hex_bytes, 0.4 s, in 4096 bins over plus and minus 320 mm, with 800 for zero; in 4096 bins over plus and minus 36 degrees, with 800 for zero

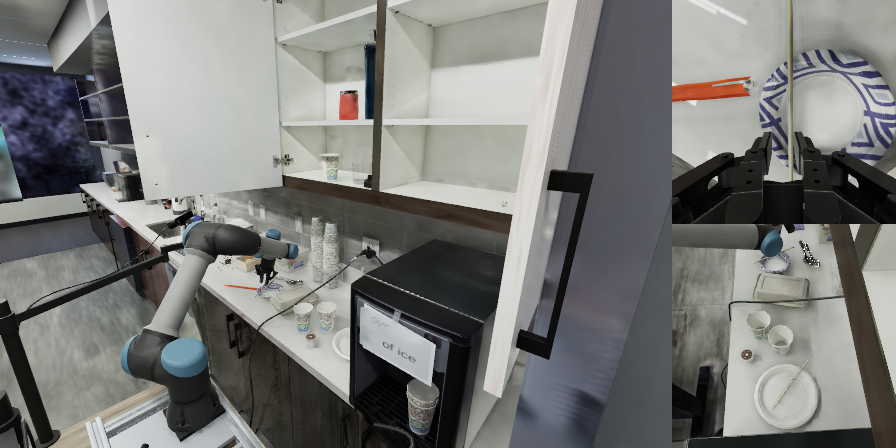R -390 801 1554, -25 97 8, 91 26 -31, 22. Camera 890, 0 29 96, 100 0 0

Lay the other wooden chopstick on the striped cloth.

8028007FF800800800BE8
